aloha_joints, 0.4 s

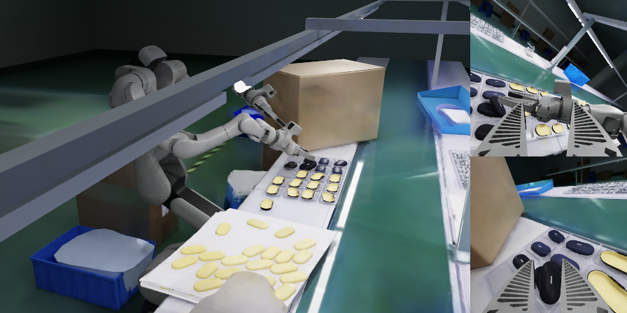R joints -62 25 -29 -82 -5 -56 15, 582 333 80, 49 71 -50, 72 -65 -22, 49. L joints 127 45 -59 -120 -95 58 -21, 441 328 226, 75 -59 -30, -31 -71 63, 88. Camera 971 -1660 803, -33 88 -34, 94 35 0
[2.215, 0.789, -1.023, -2.103, -1.659, 1.011, -0.373, 0.74, -1.085, 0.432, -0.499, -1.427, -0.091, -0.979, 0.270, 0.41]

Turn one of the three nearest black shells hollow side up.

[2.216, 0.789, -1.023, -2.103, -1.659, 1.011, -0.373, 0.75, -1.059, 0.403, -0.520, -1.389, 0.049, -0.962, 0.164, 0.41]
